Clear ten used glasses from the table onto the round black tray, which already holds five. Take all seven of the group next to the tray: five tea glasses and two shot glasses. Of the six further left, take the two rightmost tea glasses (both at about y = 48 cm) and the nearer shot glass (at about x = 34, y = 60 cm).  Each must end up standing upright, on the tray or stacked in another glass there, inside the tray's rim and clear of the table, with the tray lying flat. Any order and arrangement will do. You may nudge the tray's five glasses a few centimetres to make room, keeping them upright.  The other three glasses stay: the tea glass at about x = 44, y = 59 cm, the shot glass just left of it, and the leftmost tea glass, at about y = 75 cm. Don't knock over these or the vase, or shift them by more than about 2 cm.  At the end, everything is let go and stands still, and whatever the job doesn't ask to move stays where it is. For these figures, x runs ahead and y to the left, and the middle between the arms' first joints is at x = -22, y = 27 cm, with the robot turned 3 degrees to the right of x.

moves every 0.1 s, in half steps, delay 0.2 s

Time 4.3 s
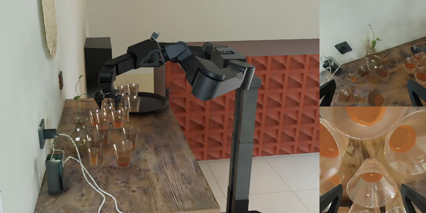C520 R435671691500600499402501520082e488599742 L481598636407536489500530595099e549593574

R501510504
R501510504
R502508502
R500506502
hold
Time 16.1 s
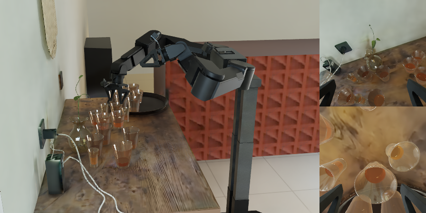C520 R442667708489598484425502566081e491592774 L481598636407536489500530595099e549593574

R497518510
R497520510
R497524510
R497524510
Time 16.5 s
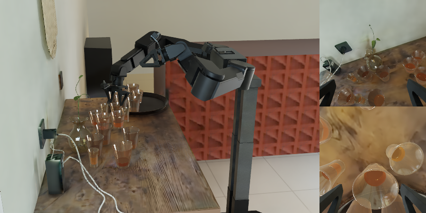C520 R442670708489598484425502566081e491593774 L481598636407536489500530595099e549593574

R497516510
R497508508
R497506508
R497506508
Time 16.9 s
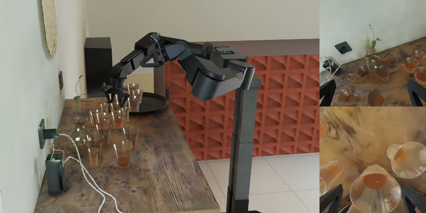C520 R442672708490598485425502566081e490594773 L481598636407536489500530595099e549593574

R497504510
R497504508
R499502506
R499502504
hold
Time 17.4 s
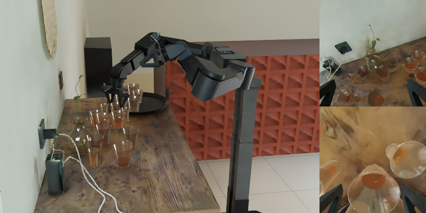C520 R442673709489598486425501566081e490594773 L481598636407536489500530595099e549593574

hold
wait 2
R500500500500500500478
R500500500500500500478
R500500500500500500488
